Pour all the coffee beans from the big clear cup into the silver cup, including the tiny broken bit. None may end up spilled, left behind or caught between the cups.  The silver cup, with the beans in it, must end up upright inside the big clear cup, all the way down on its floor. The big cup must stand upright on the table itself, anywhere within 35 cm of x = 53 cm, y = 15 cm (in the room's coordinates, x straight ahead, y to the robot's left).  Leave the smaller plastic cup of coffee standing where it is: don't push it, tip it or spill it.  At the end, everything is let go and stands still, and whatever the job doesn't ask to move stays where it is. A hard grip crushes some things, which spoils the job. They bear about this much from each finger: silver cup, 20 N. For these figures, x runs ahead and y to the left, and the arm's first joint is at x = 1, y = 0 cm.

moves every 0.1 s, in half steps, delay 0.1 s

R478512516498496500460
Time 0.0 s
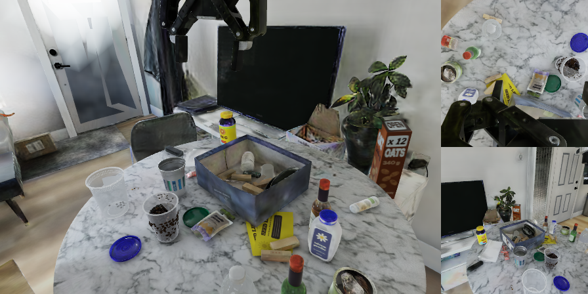C528 R494520343487599493414492550088e401452284

R454526529496494498460
R435536543494490497460
R446528534495494495460
R444528532495494493464
R442528529495492491474
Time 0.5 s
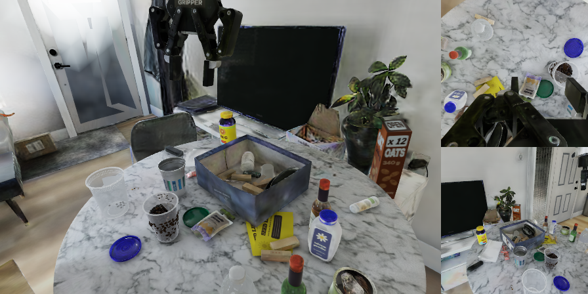C528 R486525349486598489411492546052e400452284

R433534534495490491483
R447524526495494491493
R445526526495494491500
R444530528495492491500
R435536535495490491500
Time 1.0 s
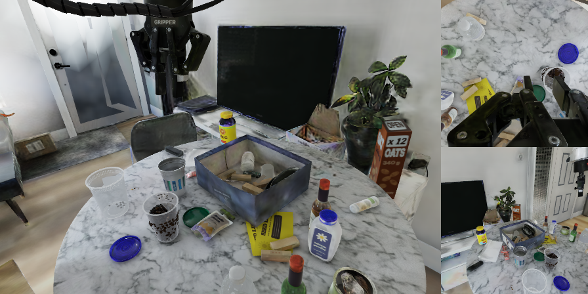C528 R475531355488598484409495541030e397452284

R451526526495494491500
R448528528495494491500
R446530530495492491500
R437536535495490491500
R453526525495492491500
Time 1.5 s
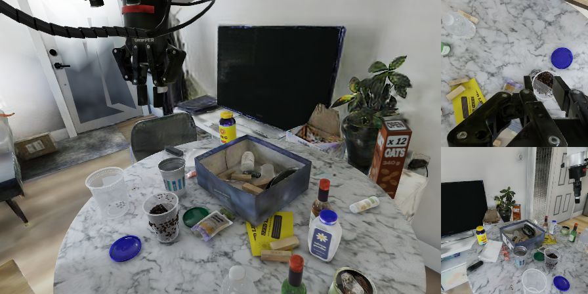C528 R464537362490597480406498535030e396452284

R452528529495492491500
R450530530495492491500
R441538539493490491500
R456530531495492491500
R456534533493492491500
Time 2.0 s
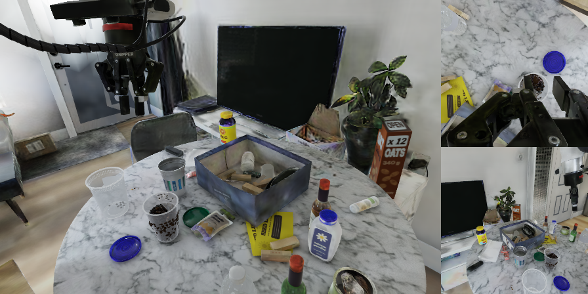C528 R453543368494597475404501528030e395452285

R453536537493490493500
R445542542493488493500
R460534535495492493500
R457536537493492491500
R455538539493490491500
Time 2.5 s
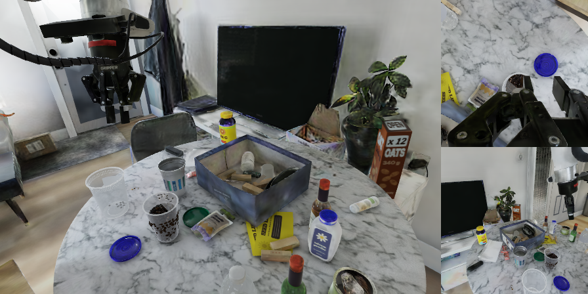C528 R442550375497595470402504521030e396452290

R446542546491488491500
R459532537495490493500
R457534539493490493500
R457534543493488493500
R447538552491486493500
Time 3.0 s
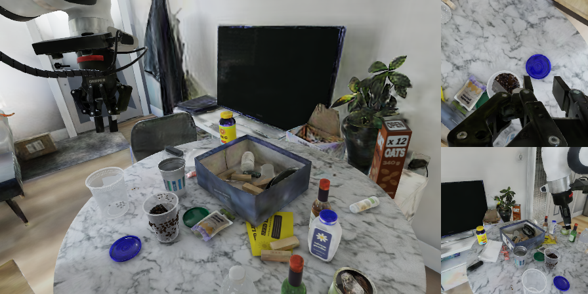C528 R432557380502594465401507513030e397453295

R460528546493490493500
R458532549493490493500
R458536551491488493500
R449540556491484493500
R460532548493488493500
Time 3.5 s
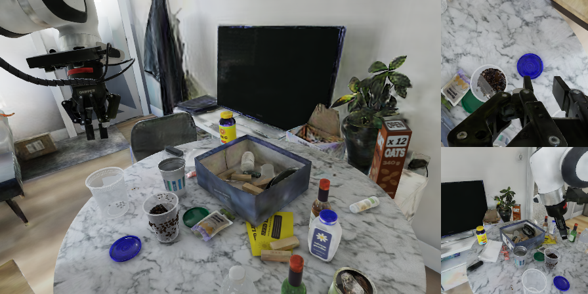C528 R422564386507592461401510504030e398454304

R456534549491488493500
R456536551489486493500
R447542556487484492500
R458530545489488493500
R457534543487486492500
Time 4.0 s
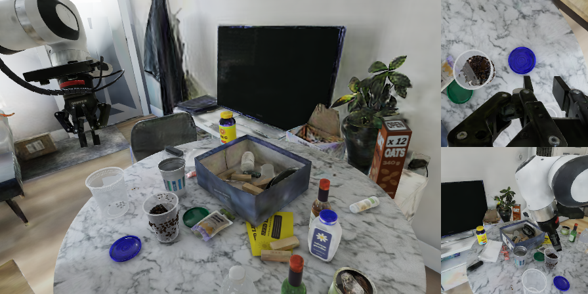C528 R411572393514589457401512493030e399458314

R455534543485484492500
R446540548483480490500
R459530539485486492500
R457534541483484490500
R457538543481480490500
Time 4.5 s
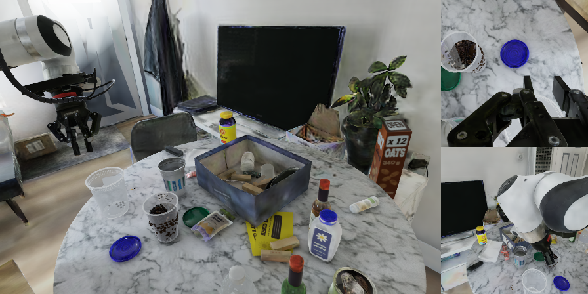C528 R402580399522585453403514480030e399464327

R454542545481478490500
R448552546477472489500
R452554545475472487500
R461546540477474489500
R471542537479474489500
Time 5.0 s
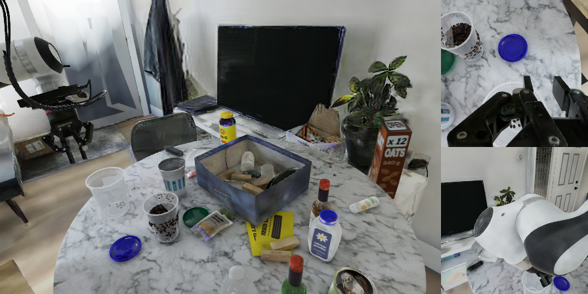C528 R393589405535578448409516463030e396474340

R482534532479476491500
R489526527481476492500
R491518523483480494500
R496514518485482494500
R500510516487482494500
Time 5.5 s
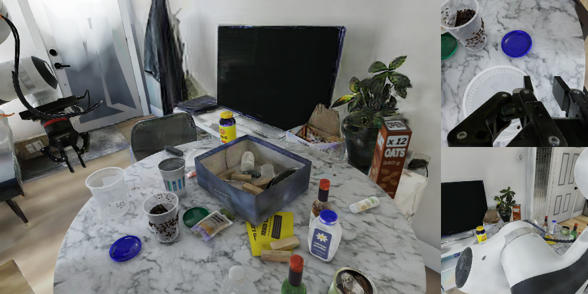C528 R389597408545571446416515448030e392484349

R503508512487482494500
R505508511487484494500
R505508509487484492500
R505506511489486493500
R503500510493490495500
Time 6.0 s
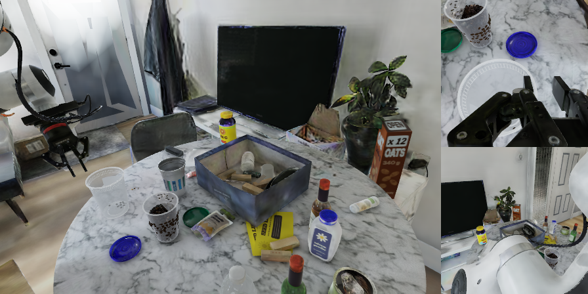C528 R388601408552566446422512439030e390489352

R503496510495494495500
R505490511497496496500
R507488511497498496500
R505488509
R505488509
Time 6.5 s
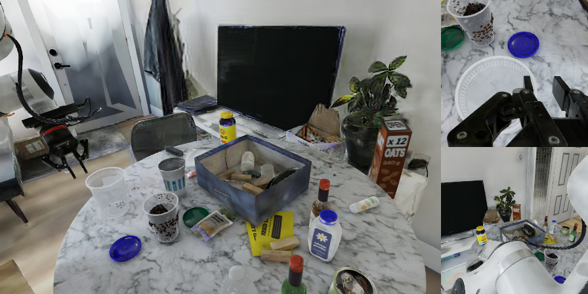C528 R388602408554565447423512437030e389490353

R503492508
R503496506
hold
hold
hold
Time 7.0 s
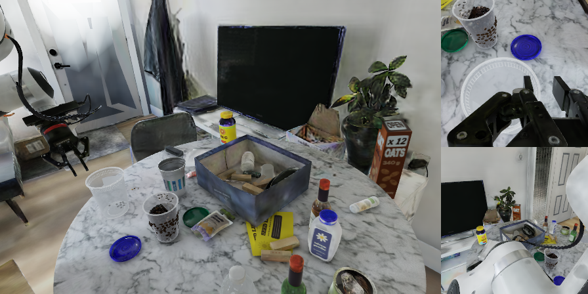C528 R389600409555563446424512436030e388492354

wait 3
R507518493
R512536487
R514544484
R514550482
R512548483
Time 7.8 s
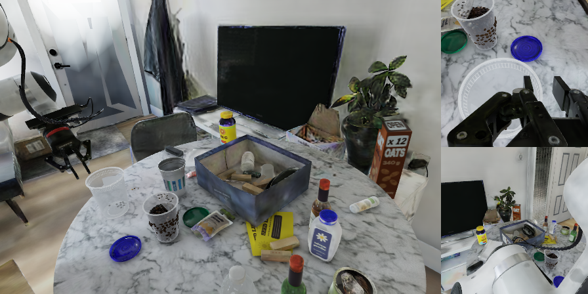C528 R390603408556562445424512436030e388493355

R512544485
R510536487506500503500
R507530489506500503500
R507528491506500503500
R505528491508502503500
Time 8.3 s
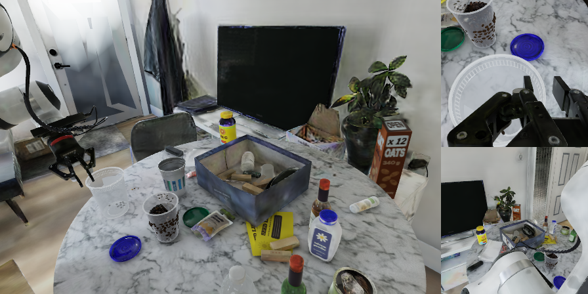C528 R392609407557561445425511435030e389495356

R507530489508502503500
R507528489508502503500
R505522489506502503500
R501518492506502503500
R499514494508502501470
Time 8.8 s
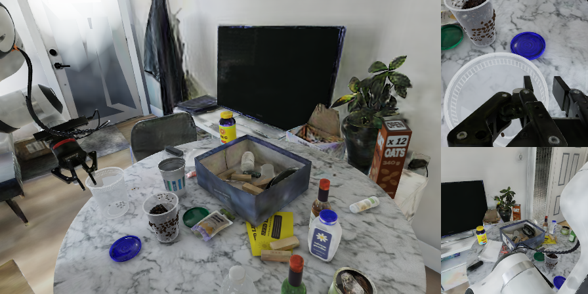C528 R393611406556561445425511435030e389495356

R499514494508502501470
R499514494508502501473
R501510494506502503483
R501502494504502502492
R500500496502500502495
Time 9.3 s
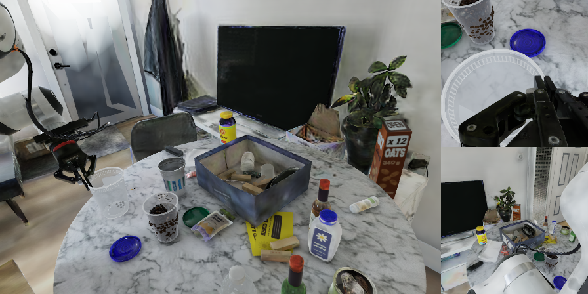C528 R393613405556563446424512436005e389495356

R500500496502500502495
R498502496502500500495
R498500498
hold
hold
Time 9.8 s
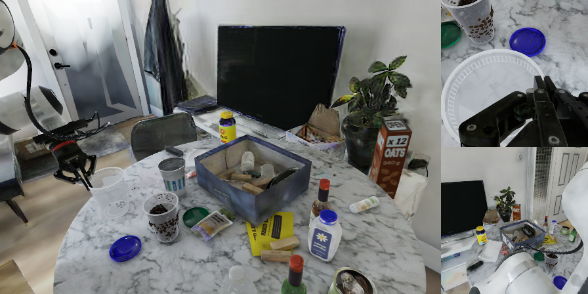C528 R394613405556564447424513436005e391493355

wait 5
R500478504501500508495
R501456506506500517495
R506436515513500530495
R514416520517500540495
R523412523519500547495
R531414526520500551495
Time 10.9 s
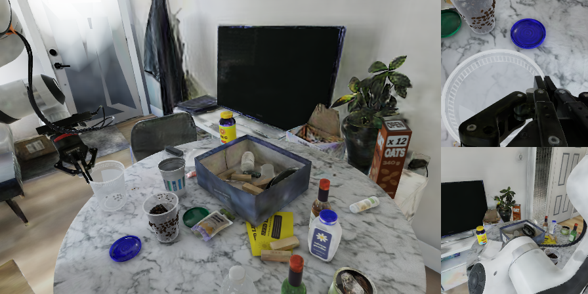C528 R394607409546574451423507437005e395486351

R537426529520498551495
R540436533520498551495
R544448537520498549495
R547456542520498551495
R551466546522498551495
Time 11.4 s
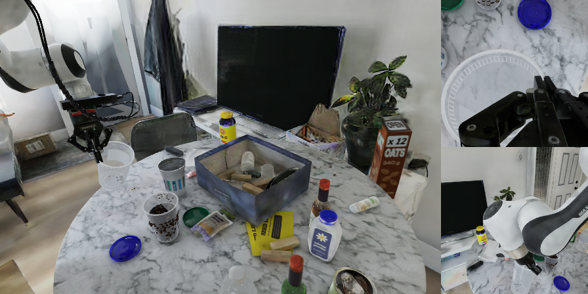C528 R402596417520591463423492437005e406474339

R554470551522496551495
R558476551522496551495
R560480551522496549495
R562484552524496551495
R562488552524496549495
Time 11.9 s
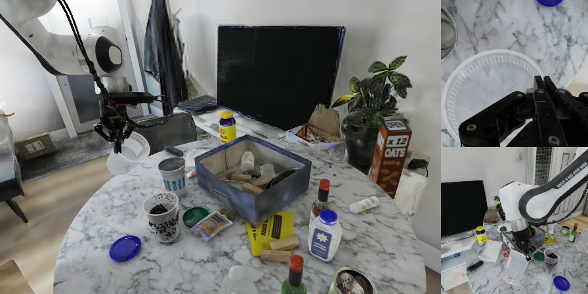C528 R415593424492597475427477435005e415472334

R543490545518496538495
R537498541518496536495
R530500540516496534495
R530500538516496534495
R524498535515498528495
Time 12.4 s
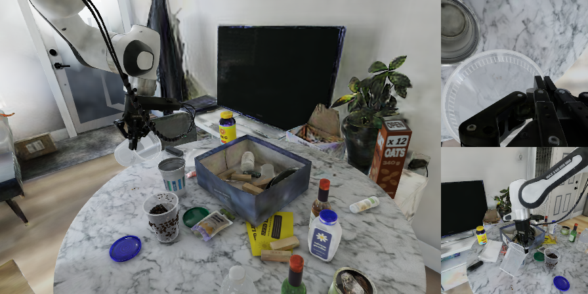C528 R425592427471595485433469432005e424474332

R523498531513498526495
R517498526511496524495
R513496524512496522495
R514494522512496522495
R514494522510496519495
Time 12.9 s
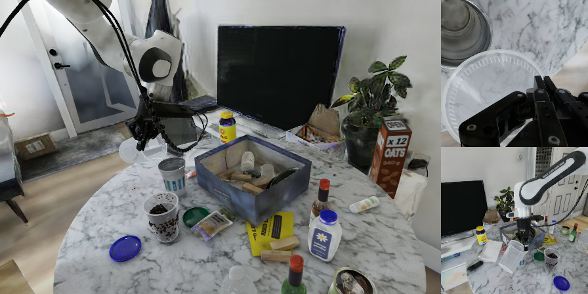C528 R430594428460591490437465431005e430477331

R514492520510496519495
R514492520510496519495
R508490519508496517495
R504490519506496515495
R498488518505496513495
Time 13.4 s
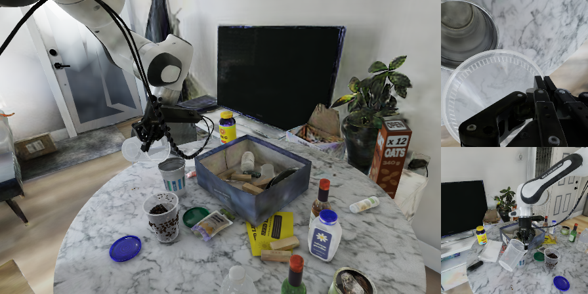C528 R433595428455589494439464430005e433478330

R496486520503496510495
R496486518503496510495
R496486518503496508495
R498488514503496508495
R501494510
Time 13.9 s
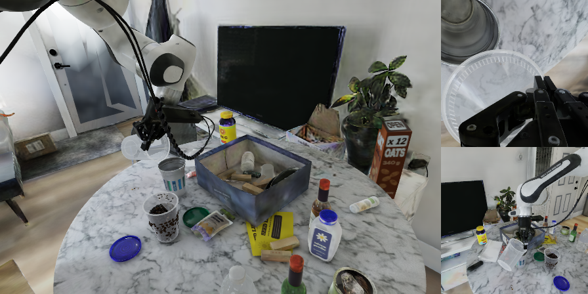C528 R433594429452587495441463428005e434479331

R499498506
hold
hold
hold
hold
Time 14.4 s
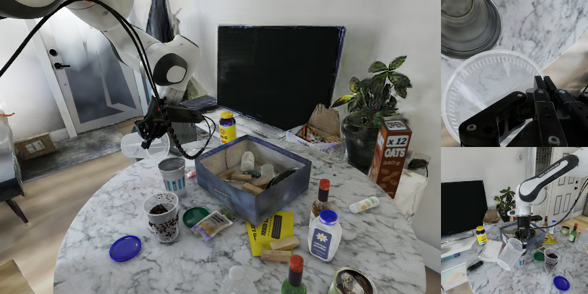C528 R433594430450586495442462428005e436481331

hold
R511498491507502513495
R522500486513502528495
R535504480518502538495
R545508477521500545495
R543510481522500549495
R538506488524500551495
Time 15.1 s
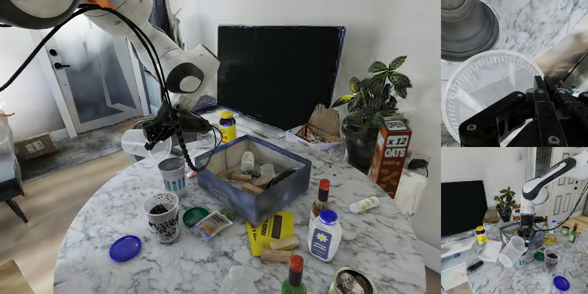C528 R437593427435576501450458424005e442484329

R529506495523502547495
R524506501519502541495
R520504502518500536495
R518504502516500534495
R518504502516500532495
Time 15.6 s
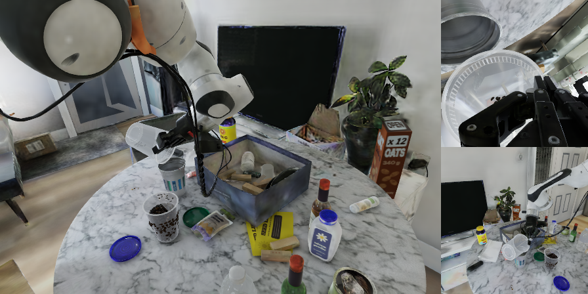C528 R443594424417555510461456419005e453495325

R518504502515500530495
R518506502513500526495
R516506502511502524495
R516506502511502524495
R514504500510500521495
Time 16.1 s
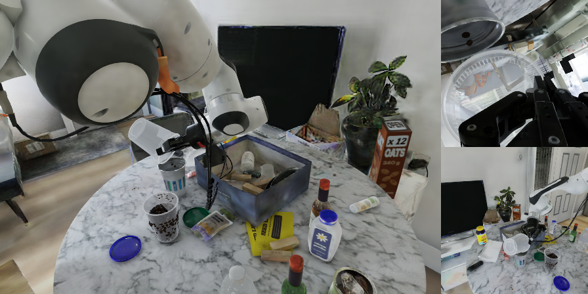C528 R445595423409539514469456416005e460505324

R512504501508500515495
R508504503505500511495
R503502504501500506495
hold
hold
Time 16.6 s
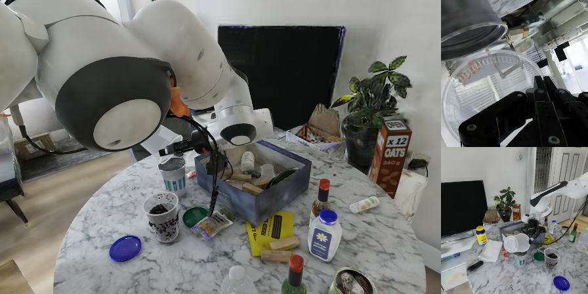C528 R447596423406531515472458414005e462511324

hold
hold
hold
hold
hold
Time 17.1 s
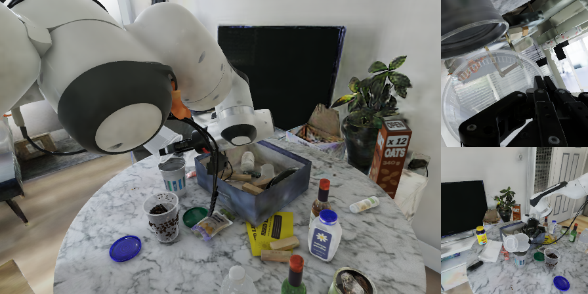C528 R447596424406531515472458414005e462512324

hold
hold
hold
hold
hold
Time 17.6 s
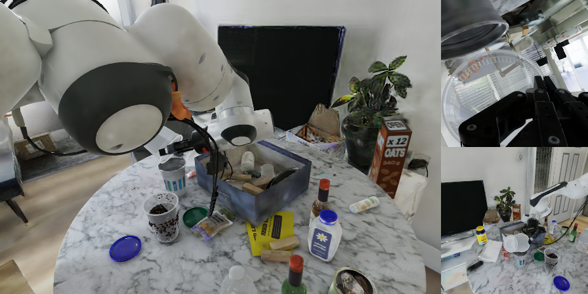C528 R447596424406530515472457414005e462512324

R490496503494500483495
R481494506487500470495
R473492511481500455495
R463492508476500445495
R459494503475498439495
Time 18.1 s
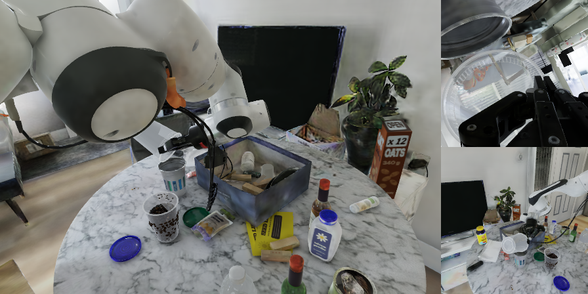C528 R445595426409539514468455416005e460507325

R460498495475498437495
R467504490475500437495
R471508487475502439495
R475508487475502439495
R477508487475502439495
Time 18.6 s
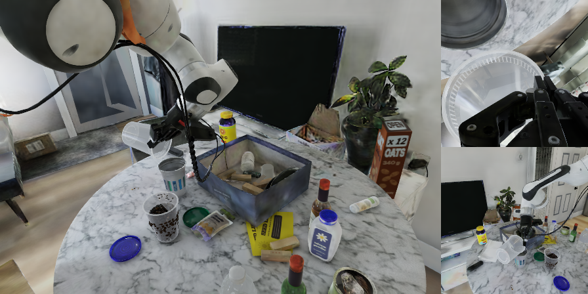C528 R437593431426567504455455422005e447491330

R473504491477502439495
R470500494479502439495
R459496493479502439495
R451492488481502439495
R444492477481502439495
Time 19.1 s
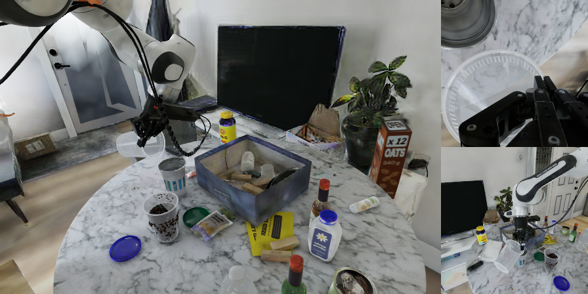C528 R427593433452587490442460429005e433482334

R443492467483502442495
R443494455483502442495
R446496449483502442495
R447500439485500444495
R448502433483500444495
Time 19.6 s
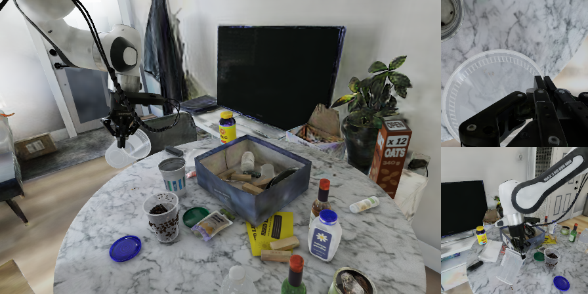C528 R413592429483596476431471434005e418476337

R450506426480500445495
R455510422480500445495
R461516425480500445495
R464522427482500448495
R470532434482500448495
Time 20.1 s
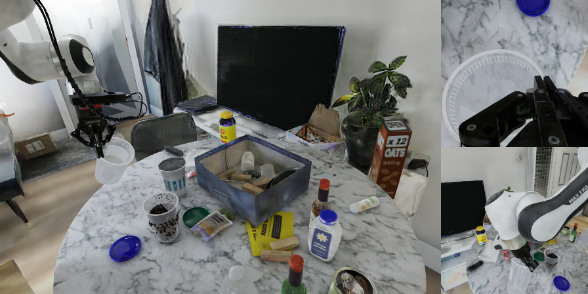C528 R400595418515592463424487436005e406474339

R475542441480498449495
R482554449480498449495
R488558462481500453495
R494548479486500464495
R501544490487500470495
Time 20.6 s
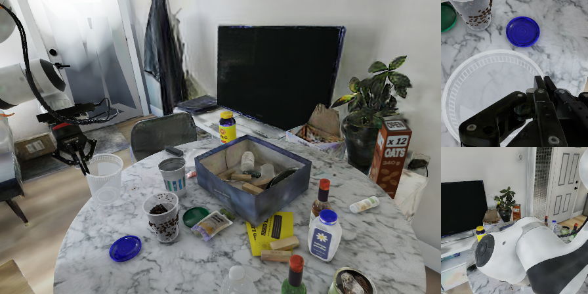C528 R393602407541577452423502437005e396480346

R506536497489500475495
R508530501491500477495
R506528503492500481495
R503520504496498485495
R503518504497498490495
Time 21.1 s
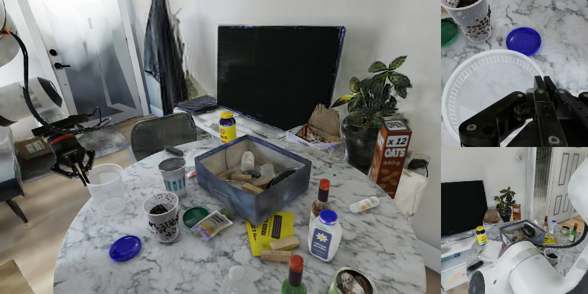C528 R393609405551568447423509437005e391489352

R505516505497498492495
R506514503497498492495
R506516503499498492495
R506512503499498494495
R506508501
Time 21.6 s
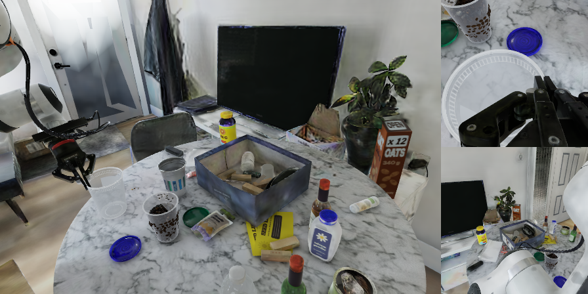C528 R393612405554565446423511437005e390492355

R506504503
R506504501
R506504501
R506504501
R506504501
R504504502
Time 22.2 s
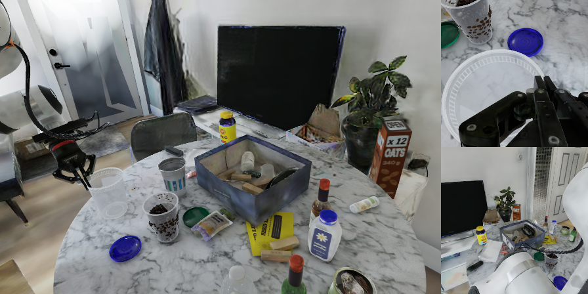C528 R393613405555564446424512436005e389493355

hold
hold
hold
hold
R500502500500500502519
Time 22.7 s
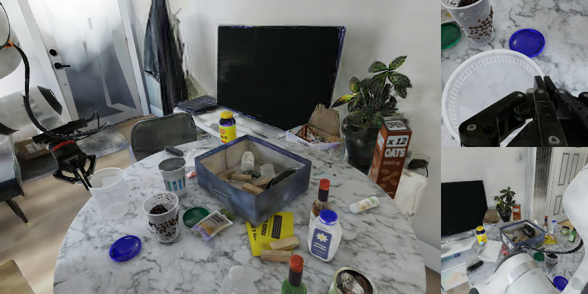C528 R393613405556563446424512436005e388493355

R500502500500500502519
R500502500500500502518
R500500502500500502509
hold
hold
